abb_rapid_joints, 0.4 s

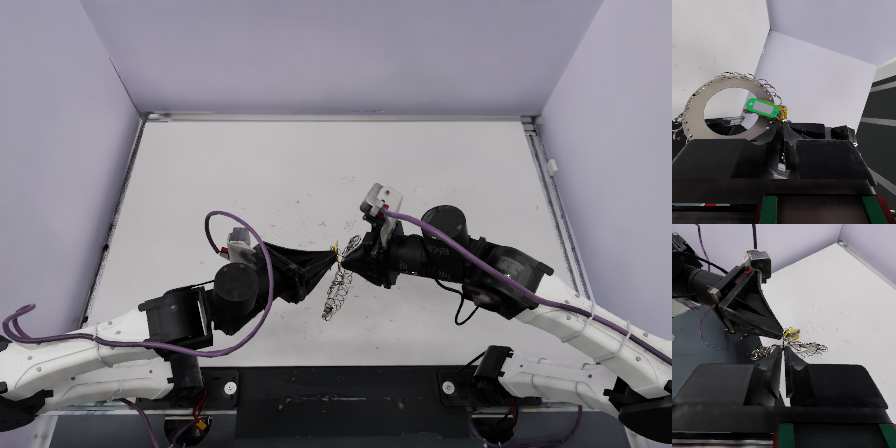R joints 56 57 61 -25 -11 5, 149 -16 301, 35 87 -35, 90 -42 -14, 2. L joints -71 46 41 -10 -28 -111, 155 22 303, 73 -64 -24, 32 2 95, 3. Camera -172 9 946, 52 0 -86, -1 -100 0
T_ROB_R: MoveAbsJ [56.0,56.5,60.5,-25.2,-11.5,4.7], vmax, fine, tool0;
T_ROB_R: g_MoveTo 2.0;
T_ROB_L: MoveAbsJ [-70.8,45.9,41.1,-10.4,-28.4,-111.1], vmax, fine, tool0;
T_ROB_L: g_MoveTo 3.2;

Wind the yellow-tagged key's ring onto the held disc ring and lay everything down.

T_ROB_R: MoveAbsJ [53.0,62.5,68.8,-34.5,-17.7,0.6], vmax, fine, tool0;
T_ROB_R: g_MoveTo 0.0;
T_ROB_L: MoveAbsJ [-71.1,45.7,41.1,-9.9,-26.9,-110.8], vmax, fine, tool0;
T_ROB_L: g_MoveTo 0.0;
